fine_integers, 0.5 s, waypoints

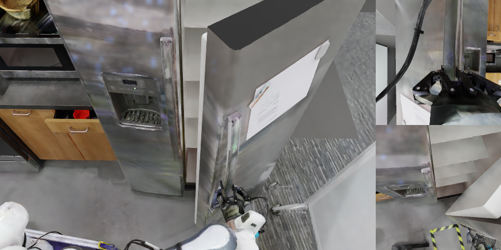R 714 300 285, -22 92 -33, -97 -24 -1, 35. Camera 628 -112 1327, -7 52 -85, 99 13 0
71423,30040,28468,-16539,12922,11739,3510

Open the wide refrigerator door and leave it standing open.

71620,26945,29599,-16185,13528,11343,8860
